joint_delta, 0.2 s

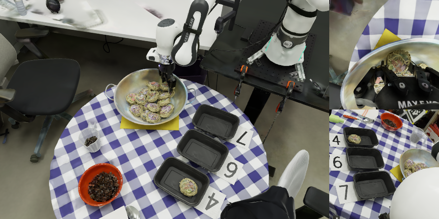R joints -56 47 1 -120 19 166 -40, 311 -435 48, 8 6 -99, 54 84 10, 57. Camera 1042 -60 958, -53 -28 -80, -47 88 0

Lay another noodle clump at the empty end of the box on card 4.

R528419470457508460551461
